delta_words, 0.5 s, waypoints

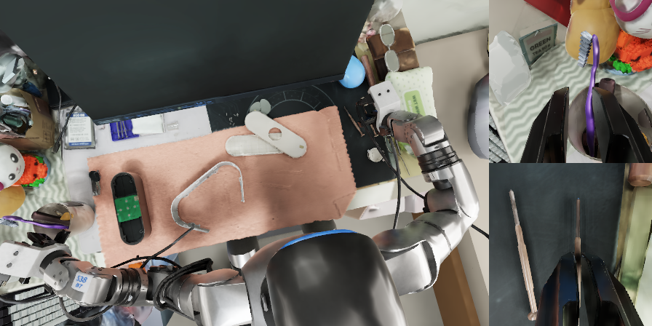R 326 728 185, -8 92 38, 93 -7 36, 4. L -438 575 -107, -83 45 32, 40 10 91, 17. Camera 743, 0 100 8, 100 0 0

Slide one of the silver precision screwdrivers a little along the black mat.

R left 7 down 3 away 2 tipaway 1 ccw 1 tipleft 1 close 4 L right 1 tipaway 0 open 1
